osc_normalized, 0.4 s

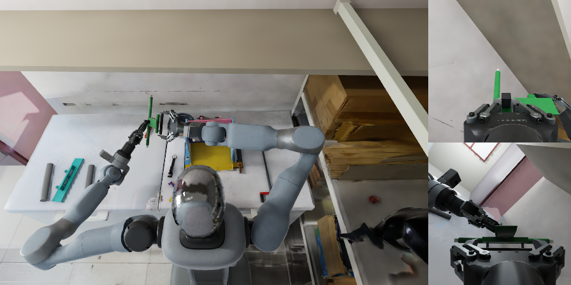R 473 225 375, 40 87 -28, 73 -12 67, 101. L 503 293 351, 78 -52 34, -61 -54 58, 18. Camera -174 -43 1177, 56 1 -83, 1 -100 -1

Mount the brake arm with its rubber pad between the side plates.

[-0.072, -0.156, 0.054, 0.000, 0.000, 0.000, -0.97, 0.002, 0.005, -0.004, -0.002, 0.001, 0.003, 1.00]
